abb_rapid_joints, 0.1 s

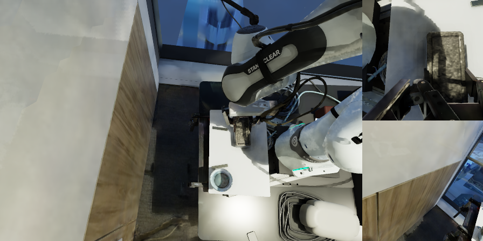R joints -40 -6 9 -171 29 137 33, 196 -51 88, -16 47 -87, 99 5 -15, 47. Camera 391 173 838, 2 -30 -95, -100 -8 0
MoveAbsJ [-39.8,-6.3,8.8,-171.1,28.8,137.5,32.7], vmax, fine, tool0;
g_MoveTo 47.3;

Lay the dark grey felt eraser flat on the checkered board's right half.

MoveAbsJ [-40.2,-5.5,9.0,-170.8,29.2,137.6,32.0], vmax, fine, tool0;
g_MoveTo 7.0;
